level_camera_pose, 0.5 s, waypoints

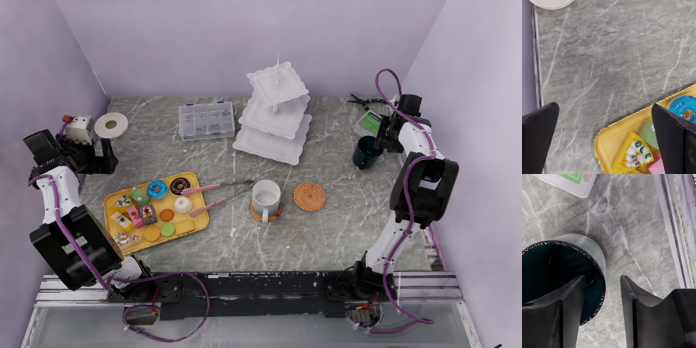R 435 852 626, 17 83 53, 96 0 -30, 37. L -457 784 519, 8 59 81, 100 -1 -10, 90. Camera 944, 2 86 52, 100 -2 0
R609713407517583553596500470037 L386696380508559581600499490090

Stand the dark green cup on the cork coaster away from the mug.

R609716407517583553596500470034
